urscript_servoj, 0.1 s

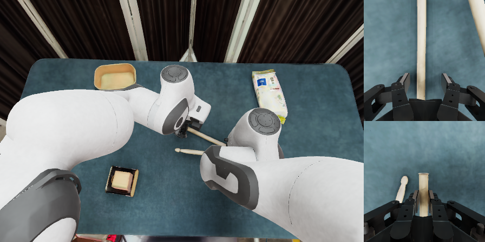R joints 1 5 1 -156 2 161 50, 400 -240 68, 0 1 -100, -99 11 0, 16. L joints -17 36 -15 -111 -1 145 42, 511 -92 34, -9 -13 -99, -90 44 3, 52. Camera 223 -67 837, 37 0 -93, 1 -100 1
servoj([0.0104, 0.0803, 0.0195, -2.7260, 0.0422, 2.8080, 0.8760]) # right
rq_move(208) # right
servoj([-0.2979, 0.6277, -0.2560, -1.9445, -0.0187, 2.5374, 0.7412]) # left
rq_move(100) # left

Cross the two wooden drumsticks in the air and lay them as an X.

rq_move(255) # right
servoj([-0.3013, 0.6547, -0.2481, -1.9359, -0.0092, 2.5808, 0.7452]) # left
